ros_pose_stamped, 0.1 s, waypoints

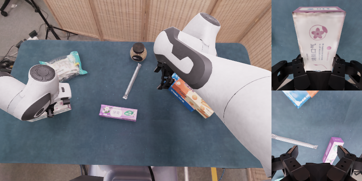R 555 -80 175, -19 33 -92, -98 -17 14, 85. L 396 418 89, -14 36 -92, -92 -40 -2, 52. Camera 241 -5 842, 35 3 -94, 9 -100 0
right_pose: {position: {x: 0.5545, y: -0.0796, z: 0.1748}, orientation: {x: -0.742, y: 0.642, z: 0.185, w: 0.064}}
right_gripper: {position: 0.0846}
left_pose: {position: {x: 0.3964, y: 0.4177, z: 0.0889}, orientation: {x: -0.822, y: 0.534, z: 0.161, w: 0.116}}
left_gripper: {position: 0.0517}

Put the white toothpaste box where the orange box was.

right_pose: {position: {x: 0.5785, y: -0.0375, z: 0.1681}, orientation: {x: -0.807, y: 0.584, z: 0.083, w: 0.031}}
right_gripper: {position: 0.0850}
left_pose: {position: {x: 0.4235, y: 0.4707, z: 0.0757}, orientation: {x: -0.836, y: 0.508, z: 0.178, w: 0.106}}
left_gripper: {position: 0.0120}
